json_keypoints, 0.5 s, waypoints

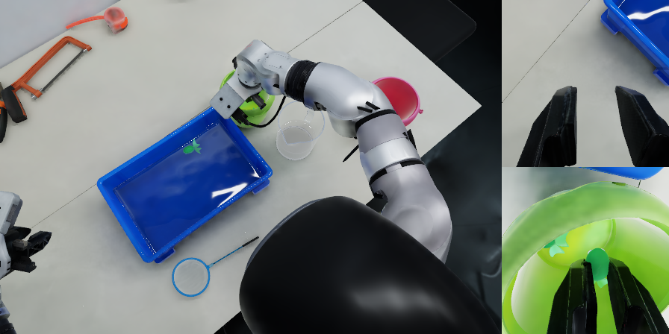R 390 -203 73, 22 -2 -97, 97 10 22, 14. L 368 247 189, 32 -32 -89, -78 -62 -5, 31. Camera 96 39 726, 24 -21 -95, -66 -75 0
{"right": {"points": [363.0, -199.7, 190.3, 373.4, -204.2, 69.7, 406.2, -200.9, 77.1]}, "left": {"points": [330.6, 286.3, 296.3, 348.6, 231.7, 188.0, 388.2, 263.2, 190.5]}}

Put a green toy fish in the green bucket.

{"right": {"points": [364.8, -203.6, 171.6, 378.5, -210.7, 51.8, 404.3, -208.1, 57.6]}, "left": {"points": [330.7, 286.2, 296.3, 348.7, 231.6, 188.0, 388.4, 263.1, 190.6]}}
